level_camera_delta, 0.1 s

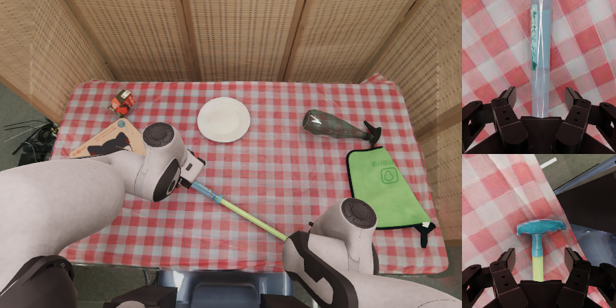R 252 829 12, -3 98 -19, -51 -18 -84, 63. L -155 835 245, 0 100 0, -52 0 -86, 64. Camera 885, 1 93 36, 100 -1 0

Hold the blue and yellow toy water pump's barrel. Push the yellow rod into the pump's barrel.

R501517498499499500499 L500515500500499500501
